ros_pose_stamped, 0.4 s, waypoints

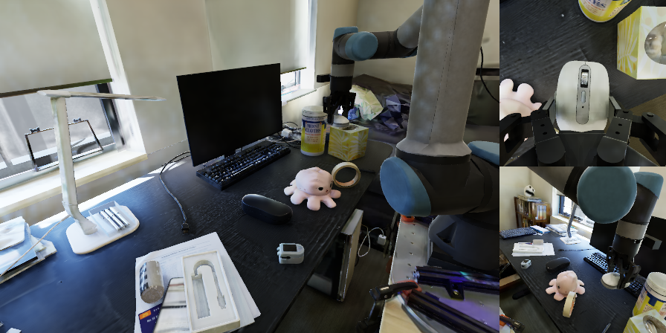R 399 -340 209, -1 1 -100, -51 -86 0, 58. Camera 157 626 489, 50 -75 -44, -84 -54 -5
pose: {position: {x: 0.3985, y: -0.3401, z: 0.2091}, orientation: {x: -0.964, y: 0.266, z: 0.004, w: 0.003}}
gripper: {position: 0.0576}

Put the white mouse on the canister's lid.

pose: {position: {x: 0.4061, y: -0.3473, z: 0.2450}, orientation: {x: -0.966, y: 0.259, z: 0.003, w: 0.002}}
gripper: {position: 0.0177}
